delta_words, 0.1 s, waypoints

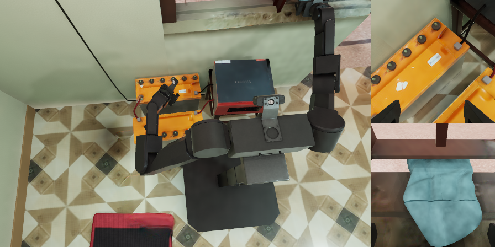R 611 921 918, -8 50 86, 100 0 10, 99. L -74 1138 532, 30 74 61, 79 16 -59, 56. Camera 1837, 0 96 29, 100 0 0

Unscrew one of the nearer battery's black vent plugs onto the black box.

R right 13 up 19 near 38 tipaway 2 open 1 L left 34 down 22 near 21 tipnear 8 cw 10 tipleft 5 open 1
